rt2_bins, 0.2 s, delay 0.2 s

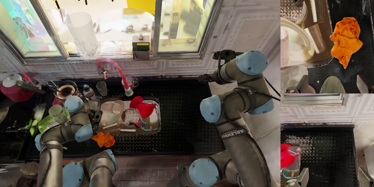R 375 -364 524, 47 1 -88, 0 -100 -1, 88. L 284 269 234, 6 -3 -100, -98 19 -7, 88. Camera -115 -31 1179, 55 1 -84, -2 -100 -2

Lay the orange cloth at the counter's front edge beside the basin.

0 128 128 128 128 128 128 0 121 125 119 129 130 114 0
